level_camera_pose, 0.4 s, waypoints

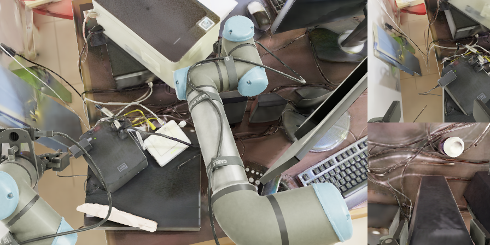R 137 1287 530, 1 99 -16, 99 1 12, 76. L -329 1017 277, -5 87 49, 100 3 4, 87. Camera 1462, 0 94 33, 100 0 0
R534822383501599484599501512076 L418754319495587549600503504087

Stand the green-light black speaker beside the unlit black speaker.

R534827383501599483599501512036
